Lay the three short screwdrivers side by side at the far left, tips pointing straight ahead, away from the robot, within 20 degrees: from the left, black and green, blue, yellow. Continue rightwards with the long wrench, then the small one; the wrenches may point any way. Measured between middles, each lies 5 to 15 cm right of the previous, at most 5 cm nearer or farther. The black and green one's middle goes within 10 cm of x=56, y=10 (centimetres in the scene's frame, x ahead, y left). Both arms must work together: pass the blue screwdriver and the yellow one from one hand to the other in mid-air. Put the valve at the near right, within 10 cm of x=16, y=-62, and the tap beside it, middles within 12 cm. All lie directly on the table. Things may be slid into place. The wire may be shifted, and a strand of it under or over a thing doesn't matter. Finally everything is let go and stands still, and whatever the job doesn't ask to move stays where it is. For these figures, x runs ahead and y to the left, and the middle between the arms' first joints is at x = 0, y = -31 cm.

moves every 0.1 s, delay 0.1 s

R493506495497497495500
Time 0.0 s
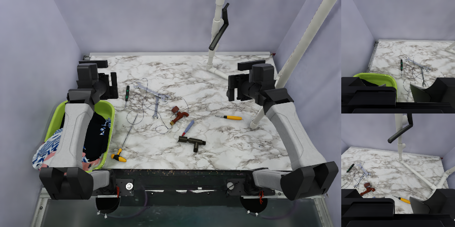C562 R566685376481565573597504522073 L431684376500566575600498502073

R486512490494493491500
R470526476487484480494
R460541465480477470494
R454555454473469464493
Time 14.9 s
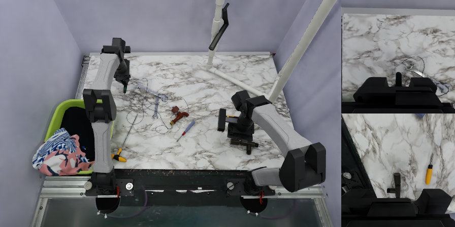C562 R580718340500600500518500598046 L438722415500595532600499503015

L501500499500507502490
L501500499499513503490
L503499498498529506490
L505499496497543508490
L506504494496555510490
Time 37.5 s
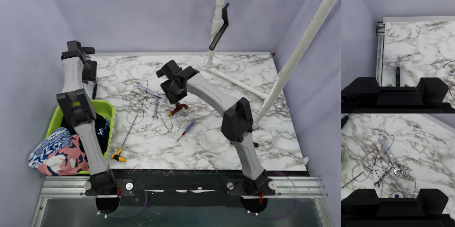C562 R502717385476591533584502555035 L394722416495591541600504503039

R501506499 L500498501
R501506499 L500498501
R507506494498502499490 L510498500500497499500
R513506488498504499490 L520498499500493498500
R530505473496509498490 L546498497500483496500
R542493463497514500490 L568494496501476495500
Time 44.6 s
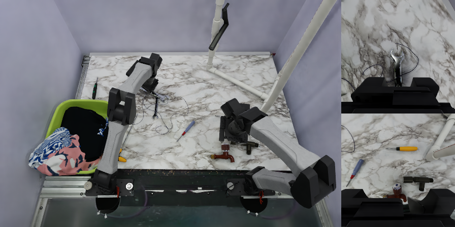C562 R561718333504597526599500487060 L470738413474593525553491585019

L504435512515499495490
L502440508512500497490
L501450505509500498490
L500459503507500499490
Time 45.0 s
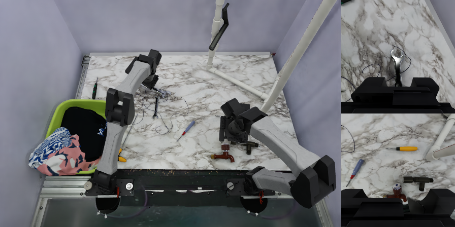C562 R561718333504597526599500487060 L472731417478592533551483584019

L499464501506500499490
L499465500505501499490
L499466500505501500490
L499467499505501500490
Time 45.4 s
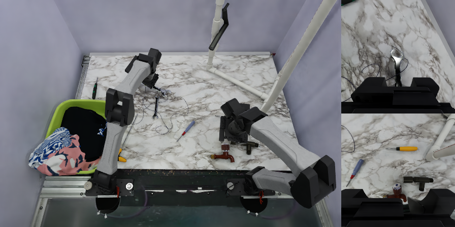C562 R561718333504597526599500487060 L472729417478592534551482584019

L499473500504501500490
L498484500
L498497500
L498508498
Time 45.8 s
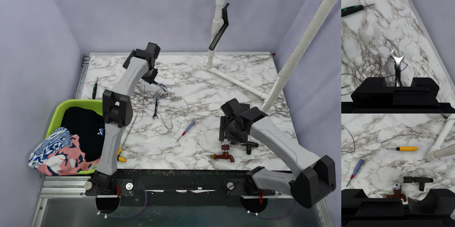C562 R561718333504597526599500487060 L472720418480590539551475583019

L497511497497500502490
L498510498
L498510500
L499510500
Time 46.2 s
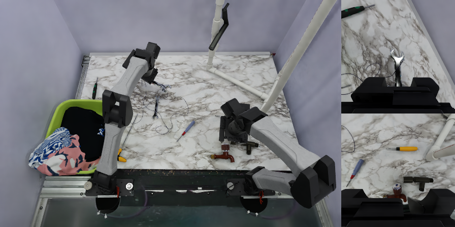C562 R561718333504597526599500487060 L472719417479590538551476583019

L499509500
L499509499
L499509499
L500508500
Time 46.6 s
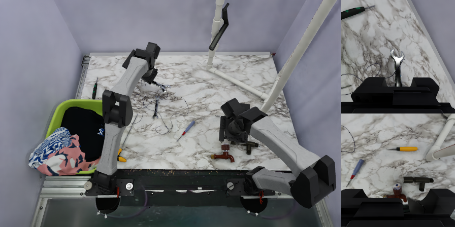C562 R561718333504596526599500487060 L471721416478590537551478583019

L501504502
L501501503
L501499503
L501497503
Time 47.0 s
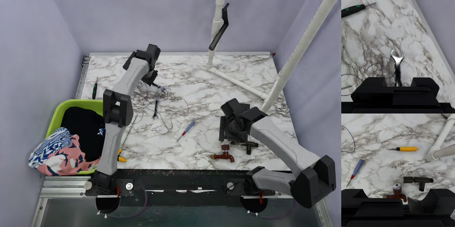C562 R561718333504596526599500487060 L471722416478591536551479583019

L501497502
L501497502
L501497501
L501497501
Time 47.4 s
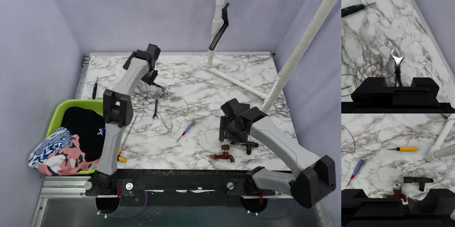C562 R561718333504596526599500487060 L471722417478590537551478583019

L500498501
L500498501
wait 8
L498499501500506501490
L495499502499512502490
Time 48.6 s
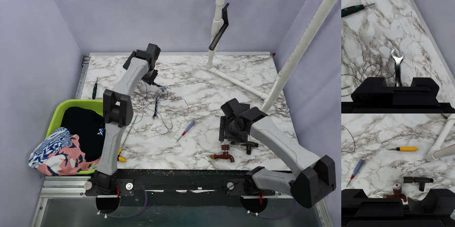C562 R561718333504596526599500487060 L471722417478590537552478583019

L488498505499528505490
L482497508499541508490
L476496511501552511490
L474494511502559513490
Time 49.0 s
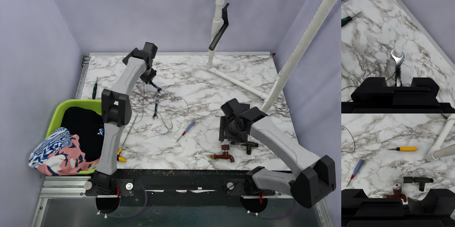C562 R561718333504596526599500487060 L468722419483590541572483568019

L478496508501559513490
L484493508502556512490
L492506505498543508490
L497522501492531506490
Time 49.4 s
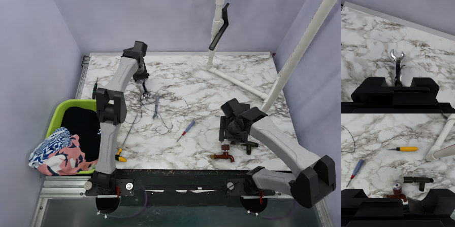C562 R561718333504596526599500487060 L459725422494590544597495524019

L501532498490519504490
L502542494488511502490
L500537487488506501490
L500525488492504500490
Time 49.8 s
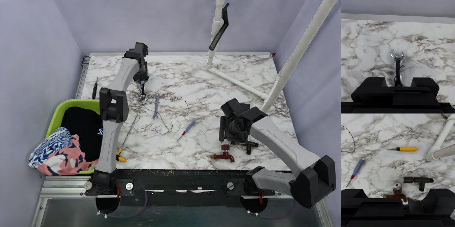C562 R561718333504596526599500487060 L458733424497592540600501505019

L501509493496503499490
L501501496
L502500497
L501500497
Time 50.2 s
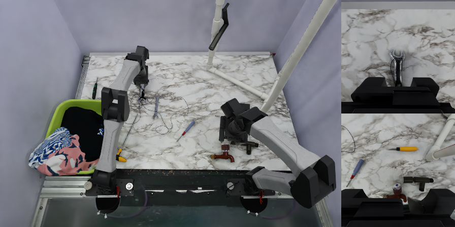C562 R561718333504596526599500487060 L458738422497593536600502503019

L501501497
L501500497
L501500497499500499524
L500500497499500499524
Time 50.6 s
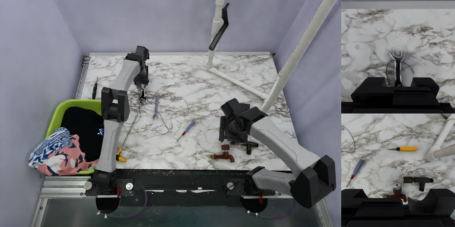C562 R561718333504596526599500487060 L458738422498593535600501502019

L499500497499499500522
L499500498
L499500498
L499499498
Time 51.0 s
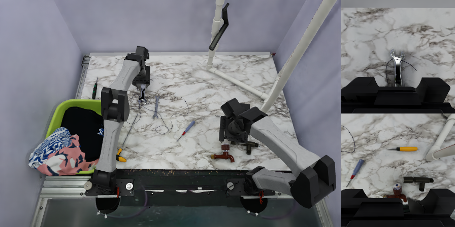C562 R561718333504596526599500487060 L458738422499594535600501502041

hold
hold
L500498500
L500498500
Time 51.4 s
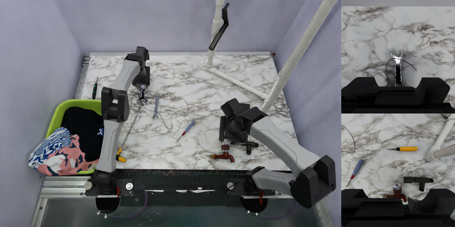C562 R561718333504596526599500487060 L458738421499594534600501502041

L500498500
L500498500
L500498500
L500498500
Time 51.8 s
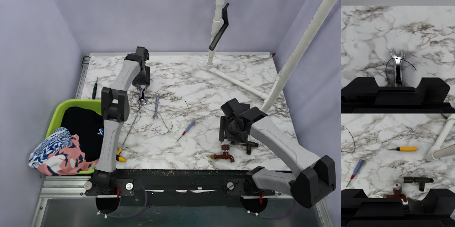C562 R561718333504596526599500487060 L458738421498594534600501502041

L500498501
L500498501
L500498501
L500498501
L501498501
L501498501
L501498501
L501498501
L501498501
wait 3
L501492501503501499500
L501486502505501499500
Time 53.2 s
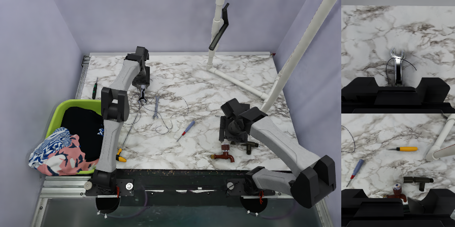C562 R561718333504596526599500487060 L458738421498594534600501502041

L501471502509501498500
L502461503512501498500
L510464491508502498500
L518471479502503499500
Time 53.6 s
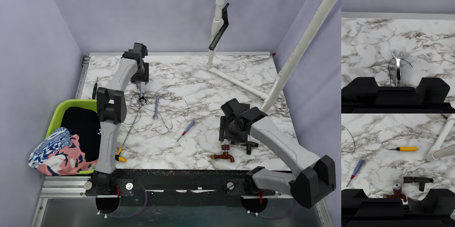C562 R561718333504596526599500487060 L458725420500590543600498502041

L530489458491504500500
L541506438480506502500
L545518423473507503500
L542521417469506504500
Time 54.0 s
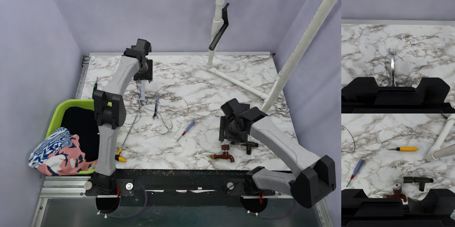C562 R561718333504596526599500487060 L469718409503593538600498497041

L528517430474504503500
L517512446479502503500
L506510467486500502500
L500509481491499502500
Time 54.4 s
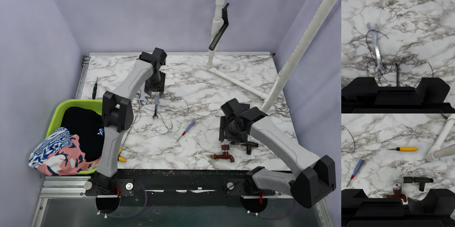C562 R561718333504596526599500487060 L479719393504598520600498492041

L498508489494499502500
L499508493496500501500
L499508495496500501500
L500508496497500501500
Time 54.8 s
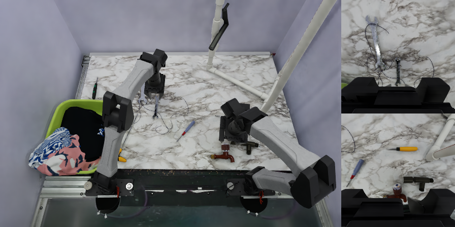C562 R561718333504596526599500487060 L478719390503599516600499493041

L500508496497500501500
L500508497
L499508498
L499507498
